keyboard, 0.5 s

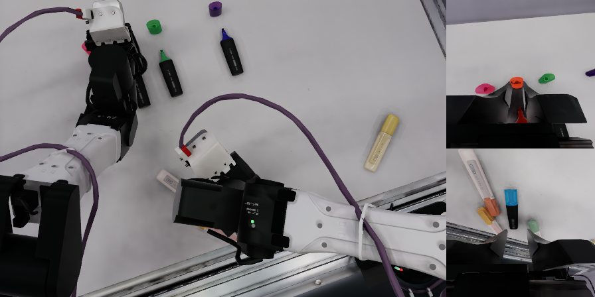R 27 680 -1, -17 96 23, 75 -3 66, 50. L -198 713 320, -15 35 92, 98 -3 17, 25. Camera 734, 0 99 14, 100 0 0

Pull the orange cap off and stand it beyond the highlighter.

R> a1 L> r1 w1 x17
